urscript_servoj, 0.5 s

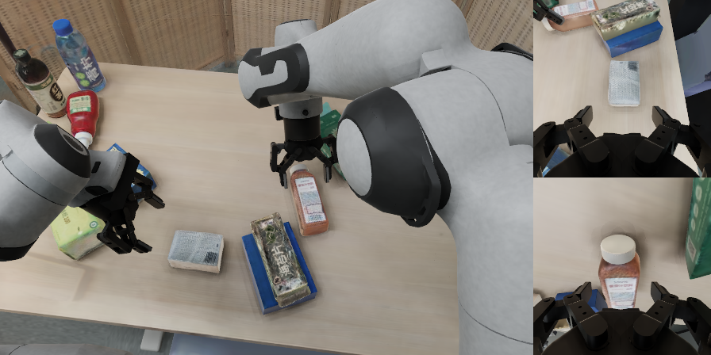R joints 23 41 0 -95 3 103 -39, 486 -29 53, -52 -16 -84, 28 -96 2, 85. L joints 8 -11 8 -164 -41 136 95, 314 253 111, 0 -50 -87, -100 0 0, 85. Camera -3 -4 812, 54 7 -84, 12 -99 0
servoj([0.4053, 0.7149, 0.0056, -1.6494, 0.0514, 1.7905, -0.6860]) # right
rq_move(0) # right
servoj([0.1367, -0.1944, 0.1383, -2.8666, -0.7204, 2.3808, 1.6578]) # left
rq_move(1) # left

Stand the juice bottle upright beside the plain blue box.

servoj([0.4003, 0.7285, 0.0134, -1.7111, 0.0474, 1.8627, -0.7176]) # right
rq_move(120) # right
servoj([0.1366, -0.1938, 0.1383, -2.8666, -0.7248, 2.3820, 1.6612]) # left
rq_move(0) # left
